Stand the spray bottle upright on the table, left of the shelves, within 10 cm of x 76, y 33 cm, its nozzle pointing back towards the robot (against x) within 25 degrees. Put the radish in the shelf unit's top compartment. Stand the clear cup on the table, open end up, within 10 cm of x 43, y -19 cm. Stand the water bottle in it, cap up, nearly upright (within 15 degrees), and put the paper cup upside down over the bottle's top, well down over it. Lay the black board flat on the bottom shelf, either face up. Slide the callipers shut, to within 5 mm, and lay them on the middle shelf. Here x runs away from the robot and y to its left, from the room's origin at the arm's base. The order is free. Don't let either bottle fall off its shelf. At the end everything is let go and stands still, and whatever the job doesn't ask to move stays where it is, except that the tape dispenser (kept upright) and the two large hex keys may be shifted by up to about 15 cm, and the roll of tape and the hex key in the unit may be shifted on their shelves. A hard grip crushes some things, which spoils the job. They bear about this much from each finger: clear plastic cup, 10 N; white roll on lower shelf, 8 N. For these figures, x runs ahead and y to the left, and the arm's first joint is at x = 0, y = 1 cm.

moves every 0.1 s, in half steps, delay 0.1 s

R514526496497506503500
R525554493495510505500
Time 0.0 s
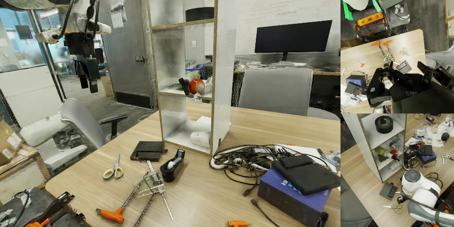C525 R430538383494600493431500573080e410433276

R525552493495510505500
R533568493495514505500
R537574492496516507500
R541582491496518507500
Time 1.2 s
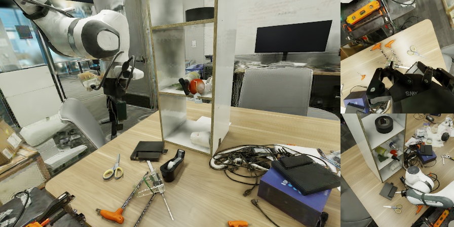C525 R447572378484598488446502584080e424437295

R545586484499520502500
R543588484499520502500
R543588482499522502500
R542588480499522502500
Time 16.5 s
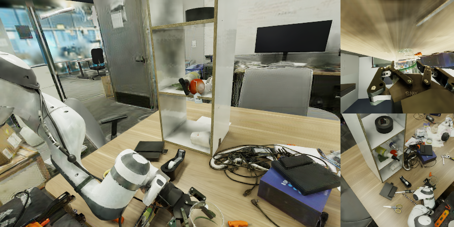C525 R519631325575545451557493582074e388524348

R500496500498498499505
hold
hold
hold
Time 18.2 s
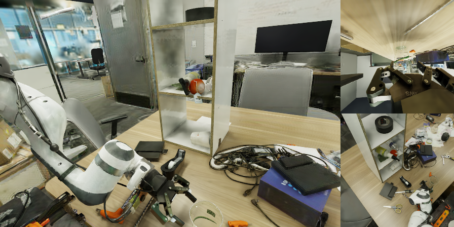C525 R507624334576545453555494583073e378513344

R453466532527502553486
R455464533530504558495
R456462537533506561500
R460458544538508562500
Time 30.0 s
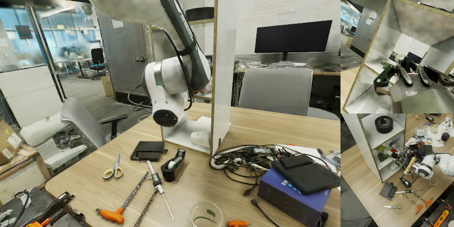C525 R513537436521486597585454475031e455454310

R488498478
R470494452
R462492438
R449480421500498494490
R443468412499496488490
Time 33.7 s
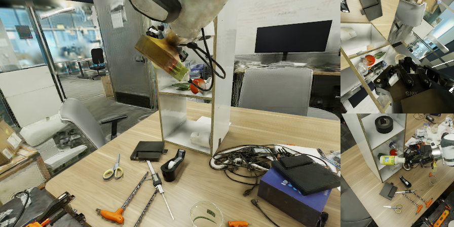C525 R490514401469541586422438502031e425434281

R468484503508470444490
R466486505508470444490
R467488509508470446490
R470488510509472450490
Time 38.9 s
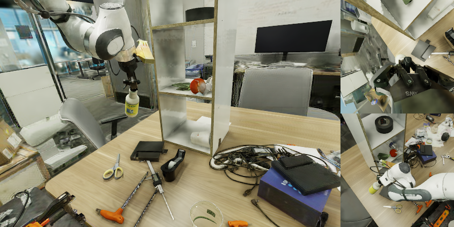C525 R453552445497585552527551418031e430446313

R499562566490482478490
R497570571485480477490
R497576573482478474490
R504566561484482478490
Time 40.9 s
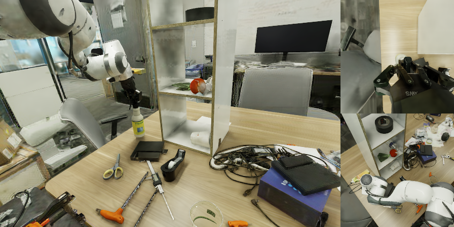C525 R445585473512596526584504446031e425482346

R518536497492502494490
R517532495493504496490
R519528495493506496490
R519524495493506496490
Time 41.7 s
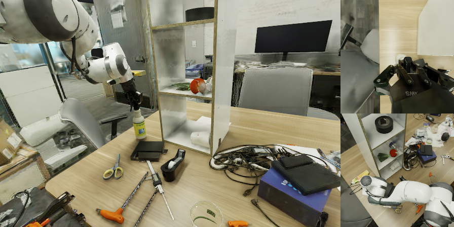C525 R446588473514596525585501447031e426485347

R510514497496506499490
R502508501
hold
R499496502
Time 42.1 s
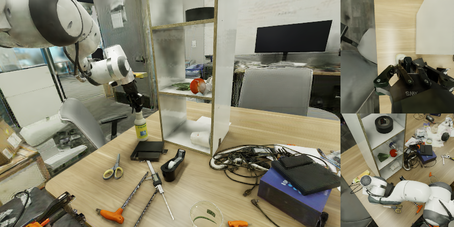C525 R448591473515596522583500445031e427487347

R498496501
hold
hold
hold
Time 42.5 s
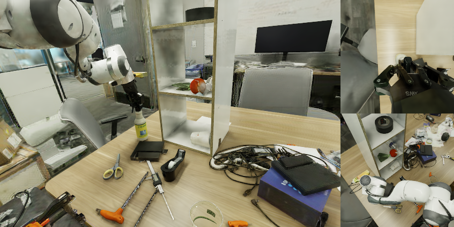C525 R448590473515596522583500445031e427487348

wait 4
R499500496500498500533
R499500496500498500533
R499500496500498500533
R499500496500498500525
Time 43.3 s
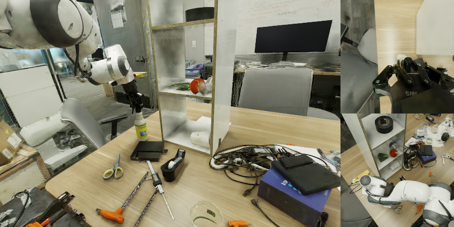C525 R448590473515596522583500445043e427487348

R499500496500498500517
R499500496500498500508
hold
hold
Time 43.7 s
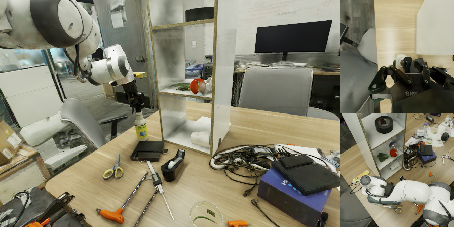C525 R447590473515596522583500445065e427487348

hold
hold
hold
hold
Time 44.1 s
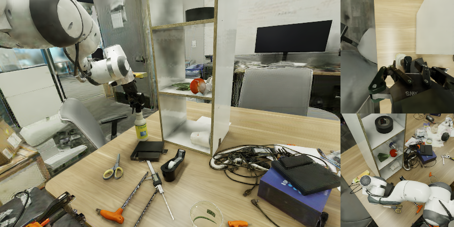C525 R447590472515596522583499445064e427487347

hold
R496470495
R491440488
R487414481502504499515
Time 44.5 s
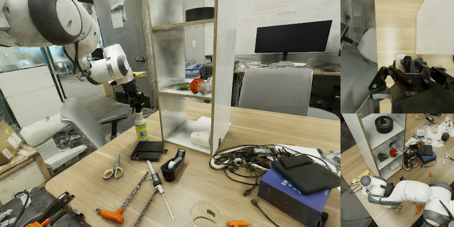C525 R447589472515596522584500445064e427485347

R484398471501506502515
R486398462504520507513
R487404454506534515500
R492408442508544521500
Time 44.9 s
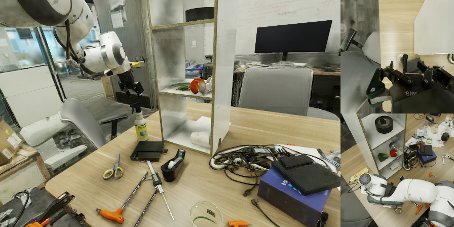C525 R446574471515595526582502443080e426475342

R497410435511550524500
R507406428513552525500
R514402424514554527500
R525400417516554527500
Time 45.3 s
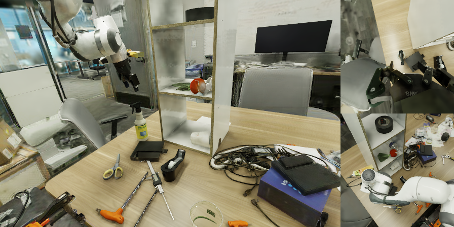C525 R446560464512595528568513428080e425463334

R530398413516554527500
R539400408518554526500
R547402406518554526500
R558406408518554526500
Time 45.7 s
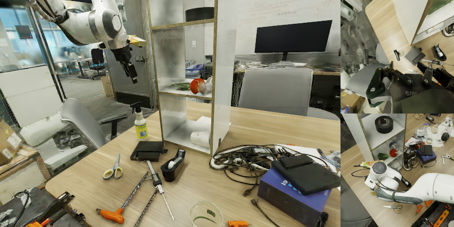C525 R451545453508594533548525416080e426450320

R567408409518554528500
R569420419516550527500
R568432432515546523500
R562444446514540521500
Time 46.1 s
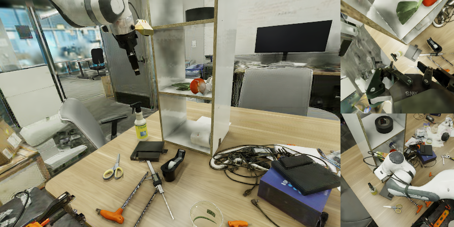C525 R461532440506592538524535410080e425441306

R561452457514538521500
R564456462514538521500
R570458467513538519500
R577462471513538519500
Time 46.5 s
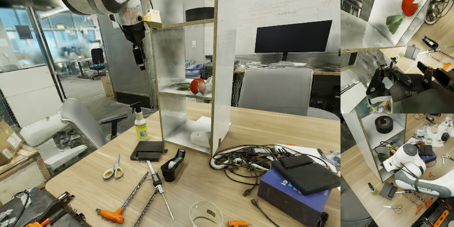C525 R471526431506591542506541409080e425438298

R582466474516538521500
R582470480516536521500
R585476485514536521500
R589482490514536521500
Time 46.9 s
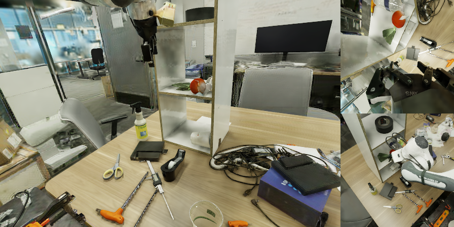C525 R484523424506589546487546412080e426437294

R588486495513536519500
R592492504513536519500
R596500511513538519500
R595506520513536519500
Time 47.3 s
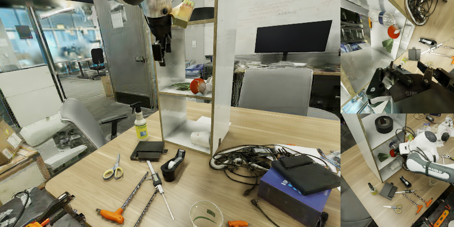C525 R496522419506587549470548418080e428437293

R600516531513536519500
R602522541514536521500
R600524547513536519500
R598534556513536519500
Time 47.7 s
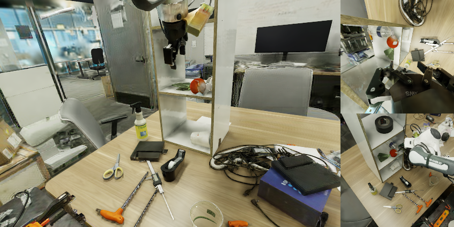C525 R508525417507585552453549426080e431438296

R592540562513536519500
R584540564513534519500
R566528559510526514500e552542554
R554524560509522512500e547540549
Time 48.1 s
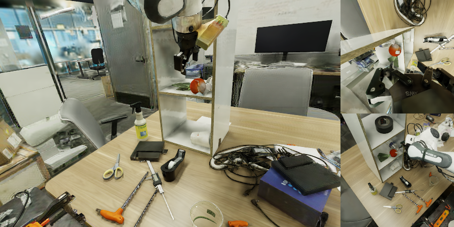C525 R518532419508584554439547437080e437442302

R543518561509520512500
R537516558509518512500
R532516558511518509500
R531514554511516509500
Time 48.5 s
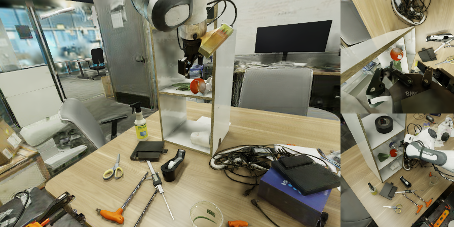C525 R522537423510583555432546443080e441445307

R528512550508514508500
R528510548508512508500
R528508548508512508500
R527508546508512508500
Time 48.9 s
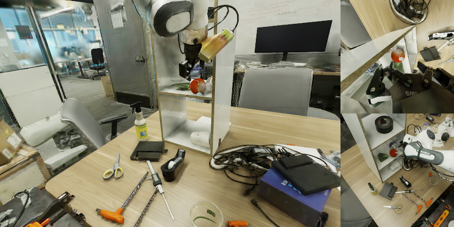C525 R523539425510583555429545446080e442447309

R525506545508512508500
R522502542508510506500
R521498538507508504500
R518496536507506504500
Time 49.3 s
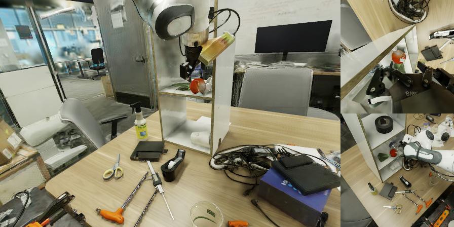C525 R524541426511582556427544449080e443448310

R518494536507506504500
R516494537507506504500
R517494533505504503500
R516492527
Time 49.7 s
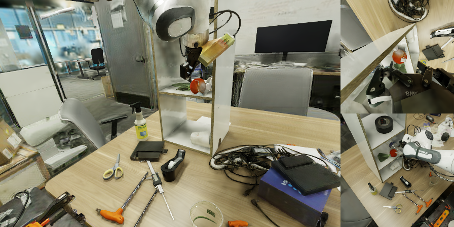C525 R525541428511582557425544451080e444449311

R511490518
R505490509
R500492500
R497496497
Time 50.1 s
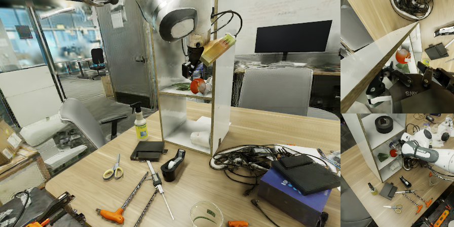C525 R527540431511581558424545452080e445451313

R495498495
R492500494
R492500494
R494500493
R494500493
R494500493
R494500493
R496498493
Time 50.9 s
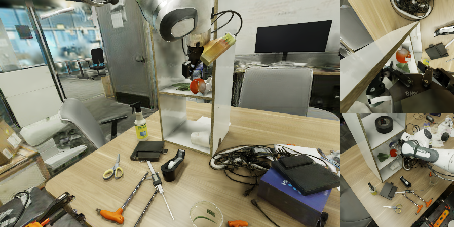C525 R527540431511581558424545452080e445451313

R496498495
R496498495
R498498494
R498500494
R499500496
hold
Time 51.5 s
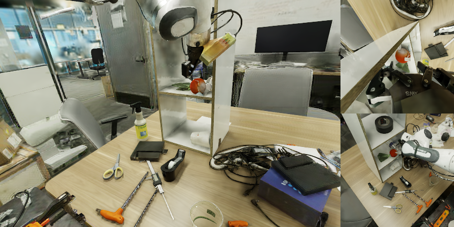C525 R527540430511581558424544452080e445451313

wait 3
R504522514500502500500
R507542527499506498500
R511562539499508498500
R514572550501512498500
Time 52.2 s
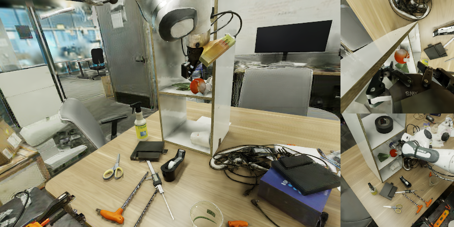C525 R526542430510581557424543452080e445451313

R518562551503512495500
R522552556505510495500
R525540555505508496500
R525532553505506496500
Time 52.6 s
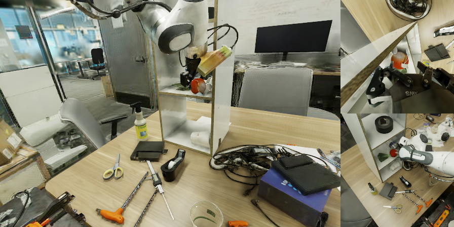C525 R526551433512582556423543453080e447455317

R525522545505506496500
R522520544505506496500
R522518542505506496500
R519518540505506496500
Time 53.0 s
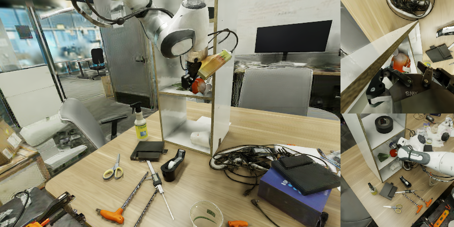C525 R527554436512582556423543453080e448458320

R519518538505506496500
R517520539505506496500
R517520539505506496500
R514520538505506496500
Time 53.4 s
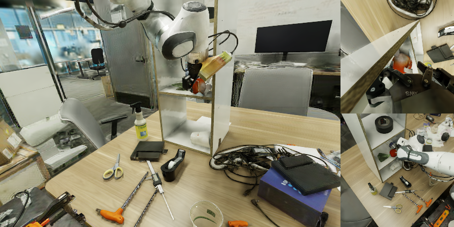C525 R528555437512582556423543453080e449459321

R514520536505506496500
R513518532503506497500
R512514530503506497500
R512512528503506497500
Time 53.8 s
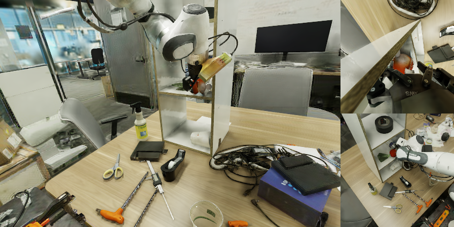C525 R528556438512582556423543453080e449461322

R511512526503506497500
R511512526503506497500
R510510522503504497500
R509508516
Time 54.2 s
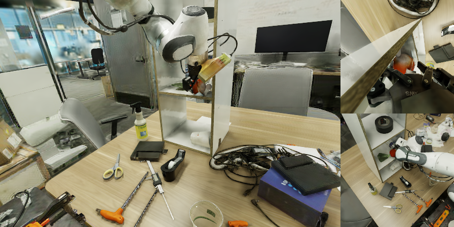C525 R528557440513581556422544455080e450462323

R508504508
R505498503
R504494499
R501494496
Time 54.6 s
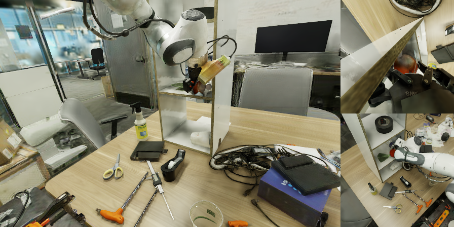C525 R529559442515581557422545456080e450464325

R501496496
R498498494
R498498494
R496498495
R496498495
R496498495
R496498495
R496498495500500500460
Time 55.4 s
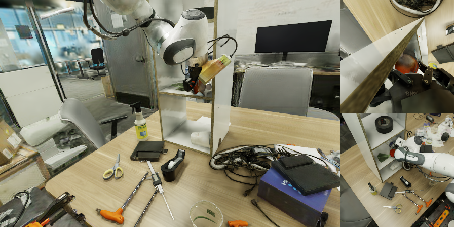C525 R530558442515581557422545456080e450464325

R496498495500500500460
R496498495500500500460
R496502495498498501460
R496502495498498501460
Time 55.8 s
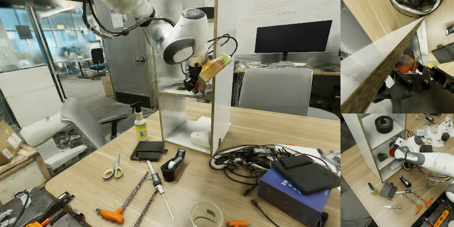C525 R530558442515581557422545457066e450463325

R497502497498498501460
R497502497498498501460
R497502497
R497502497
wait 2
R494488493
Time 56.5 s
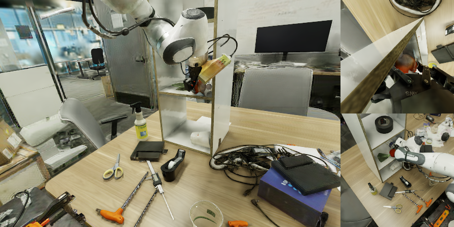C525 R530558442515581557422545456066e450463324

R491474488
R487460483
R485450481
R488458485
R491472490
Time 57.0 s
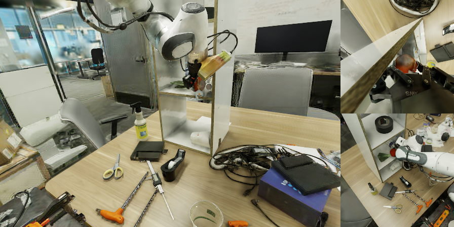C525 R528553440514581557422545456066e449460322

R494488493
R498498499
hold
hold
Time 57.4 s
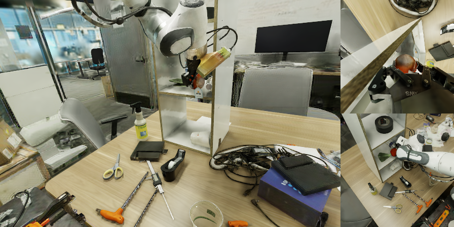C525 R527551438514581557422545456066e448458321

R501496504
R503496503
R503496503
R503496503
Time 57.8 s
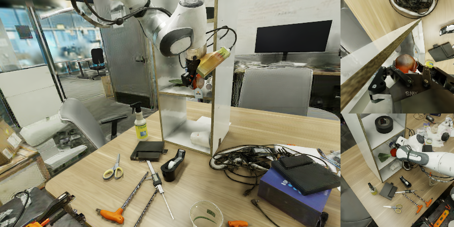C525 R527551438514581557423545455066e447458321

R503496503
R503496503
R503498503
R501498504
